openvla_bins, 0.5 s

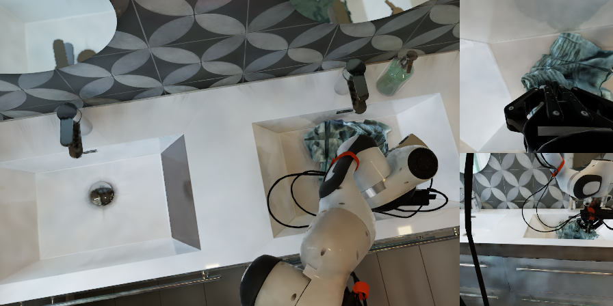R 416 49 1325, 2 8 100, -100 4 1, 10. Camera 1375, 0 -25 -97

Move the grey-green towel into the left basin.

126 120 96 128 128 128 1
